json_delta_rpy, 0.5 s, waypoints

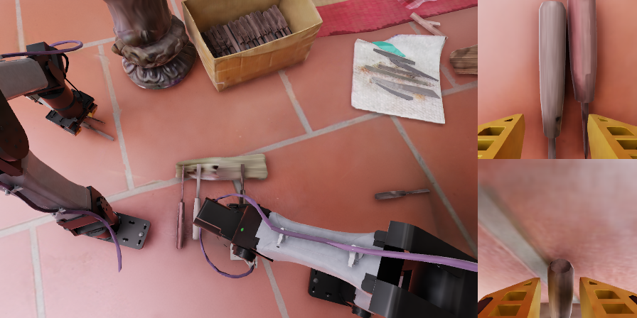R 113 -11 20, 38 8 -92, -24 97 -1, 24. L 247 480 26, 6 17 -98, 97 -22 2, 42. Camera -5 -6 709, 35 5 -94, 24 -97 3

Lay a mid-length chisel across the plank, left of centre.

{"right": {"position": {"x": 6.9, "y": -20.4, "z": 78.6}, "rotation": {"roll": 0.0, "pitch": 1.9, "yaw": -15.9}, "grip": 0.25}, "left": {"position": {"x": -4.8, "y": -0.9, "z": 5.5}, "rotation": {"roll": -0.7, "pitch": 1.7, "yaw": 0.0}, "grip": 0.46}}
